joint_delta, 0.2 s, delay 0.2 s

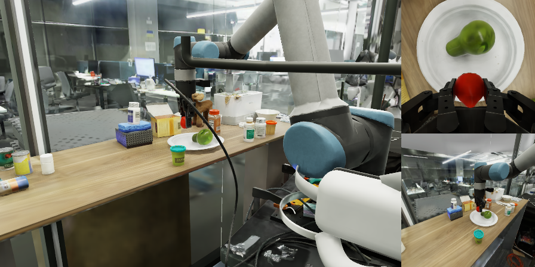R joints -190 -70 103 -123 -90 100, 589 30 97, 0 -1 -100, -94 34 0, 37. Camera -206 704 343, 70 -66 -27, -69 -73 0

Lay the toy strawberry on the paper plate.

R500518516466500500463
